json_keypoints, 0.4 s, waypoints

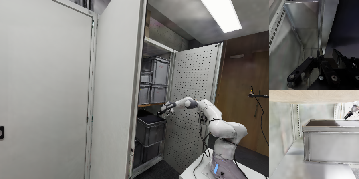R 861 -263 341, 65 -6 -76, 7 100 -2, 31. Camera -156 972 854, 81 -58 -8, -57 -82 9
{"arm": {"points": [783.0, -256.2, 431.6, 859.1, -288.2, 340.9, 862.5, -237.6, 340.1]}}

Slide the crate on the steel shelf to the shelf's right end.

{"arm": {"points": [777.4, -261.7, 436.6, 854.4, -302.4, 347.1, 859.4, -233.0, 346.8]}}
